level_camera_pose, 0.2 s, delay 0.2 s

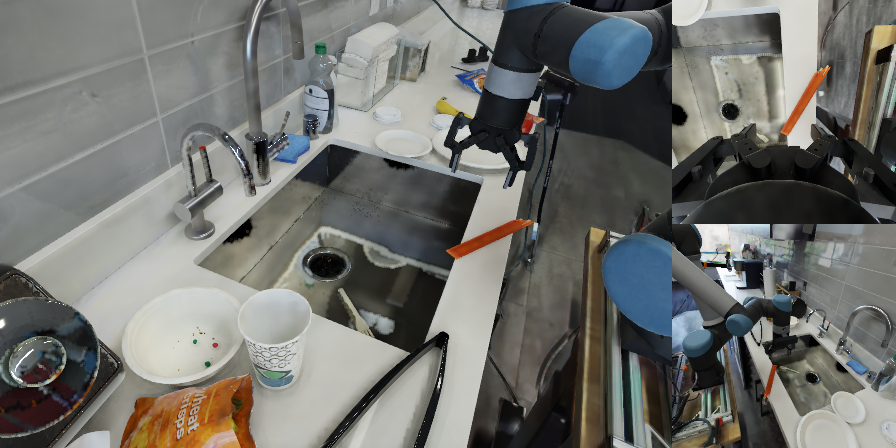R 275 377 640, -1 100 1, 87 2 -49, 85. Camera 512, 3 61 79, 100 -5 0
R569594410499600501587502451085

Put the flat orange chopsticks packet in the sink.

R581617408500600500554500416085
